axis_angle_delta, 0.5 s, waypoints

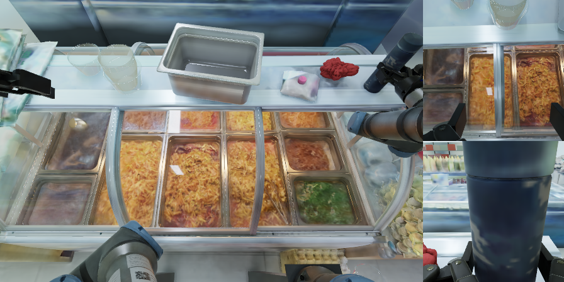R 700 -636 108, 98 0 -18, 0 -100 0, 64. L 376 365 323, 46 1 -89, -1 -100 -1, 87. Camera 72 3 665, 49 0 -87, 0 -100 0

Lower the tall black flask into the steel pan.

right position: 0.0 1.0 7.0; rotation: -0.23 -0.97 0.06 0.8; gripper: 2.4
